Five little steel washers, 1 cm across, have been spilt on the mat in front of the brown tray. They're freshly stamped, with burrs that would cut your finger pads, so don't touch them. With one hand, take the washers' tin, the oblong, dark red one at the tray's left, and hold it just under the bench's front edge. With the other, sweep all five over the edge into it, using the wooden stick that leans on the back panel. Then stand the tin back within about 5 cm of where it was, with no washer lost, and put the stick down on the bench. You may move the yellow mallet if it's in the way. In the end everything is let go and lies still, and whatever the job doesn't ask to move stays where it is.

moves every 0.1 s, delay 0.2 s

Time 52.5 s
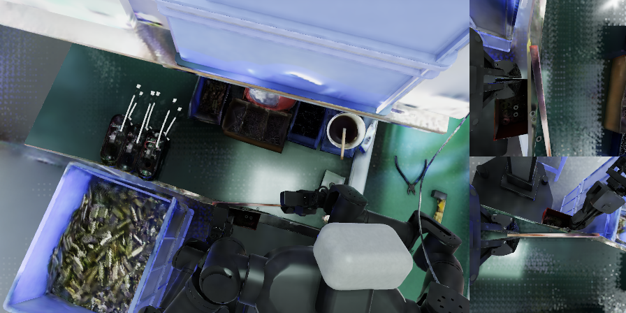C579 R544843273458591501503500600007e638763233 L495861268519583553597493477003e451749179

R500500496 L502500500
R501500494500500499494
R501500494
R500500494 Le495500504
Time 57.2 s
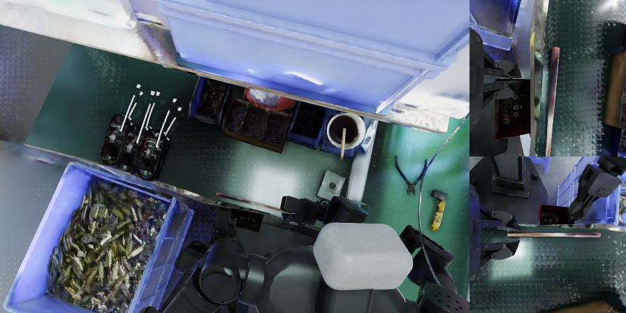C579 R546843268461592510524499597022e635770223 L496860265519582554597492477003e450747178

R499498500 L497500487
R501486499 L486480493
R503473499 L475459499
R504467500 L461455508
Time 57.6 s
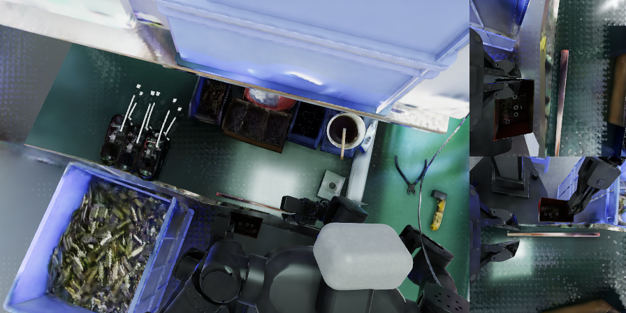C579 R546841268461592510525499597023e635770223 L495859260519582553597492477003e449742176

R507468500 L454462511
R510468500 L449466513
R510468501 L449466514
R512468502 L454466523
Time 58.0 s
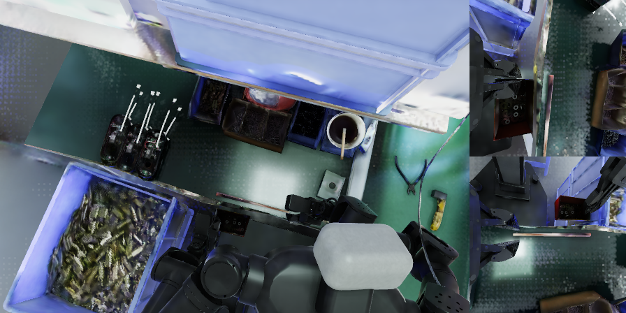C579 R548829268461592510524500597023e637767227 L480843263520582553597491478003e441727175

R516467505e524460535 L459466531
R519462507e523457533 L468465541
R523458508e524457527 L472466546
R524456510e524460519 L475466548
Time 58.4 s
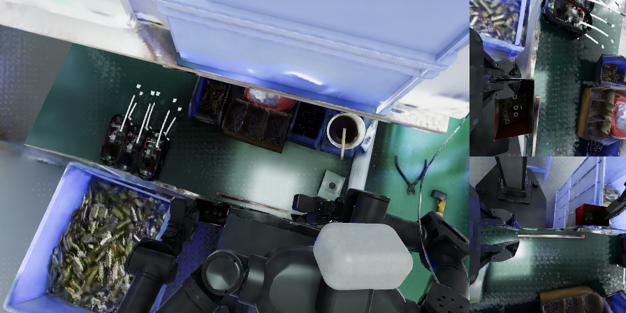C579 R551819267460591509523501597023e643759233 L463830272520583552597491478003e436717178

R523461512 L474466549
R513480507 L482479530
R505494503 L492491513
R501500499
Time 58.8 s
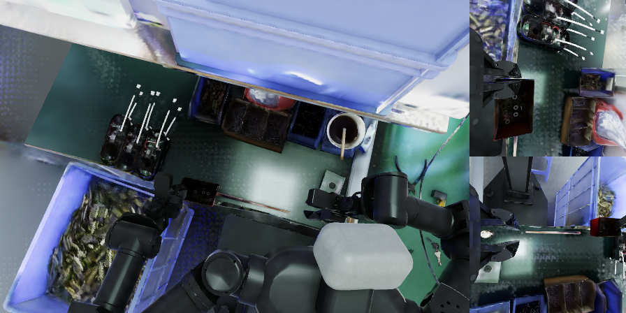C579 R559803270461591511524499597023e650746240 L453817291519582554597492477003e430716186

hold
hold
L500501501e498500504
L501505507499501499498e493501512
L502510515498501498498e488503524
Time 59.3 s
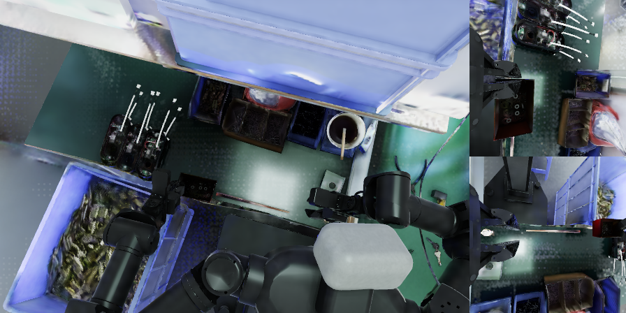C579 R559803270461591511524499597023e651745240 L453817291519582553597492477003e428716188

L502514523498502497498e484504535
L502517530499503497498e482503545
L501519535498502497498e483502553
L500520541498502498498e486502559
